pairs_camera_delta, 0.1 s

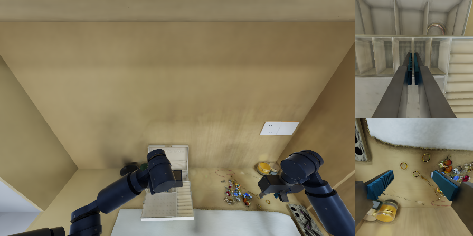R 453 386 598, 0 80 60, -100 0 -1, 69. L -52 356 602, 5 74 67, 100 -5 -2, 3. Base. Camera 716, 0 -85 -52

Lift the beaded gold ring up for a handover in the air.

R: position x=+0 y=+0 z=+0 grip=-1 | L: position x=+0 y=-5 z=+15 rotation rx=-0.1 ry=-0.4 rz=+0.3 grip=-3
